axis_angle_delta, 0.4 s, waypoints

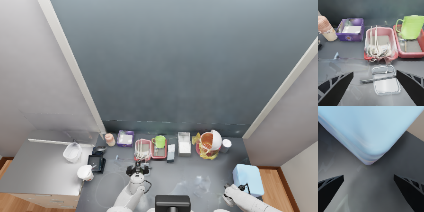R 240 -469 72, 23 -43 -87, -81 -58 8, 89. L 386 203 149, 69 12 -72, 9 -99 -9, 89. Camera -61 47 1329, 65 2 -76, 3 -100 1

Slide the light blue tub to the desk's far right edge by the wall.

right position: -2.6 -3.2 -0.3; rotation: -0.16 0.02 0.99 19.8
left position: 0.0 0.0 0.0; gripper: 9.0
